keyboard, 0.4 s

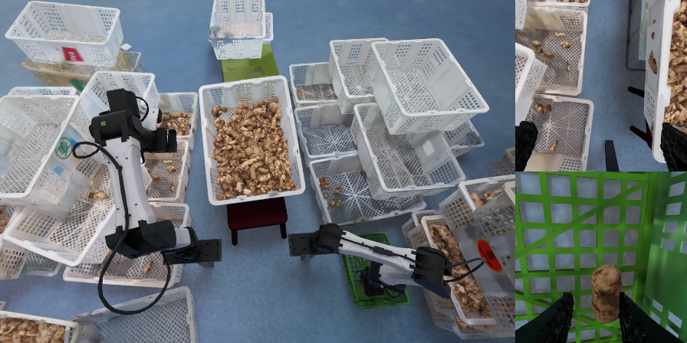R 467 1177 46, 19 96 -19, 9 -21 -97, 37. L -318 607 423, -3 90 43, 100 1 5, 94. Camera 1214, -2 88 47, 100 2 0

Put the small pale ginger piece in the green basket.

R> a8 r83 w15 j1 z6
